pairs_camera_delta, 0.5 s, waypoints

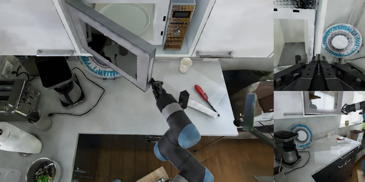R 67 -38 759, -38 -68 62, 9 64 76, 1. Camera 1220, 0 -46 -89

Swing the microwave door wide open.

position x=-20 y=+24 z=-11 rotation rx=+0.0 ry=+1.3 rz=+2.5 grip=-1
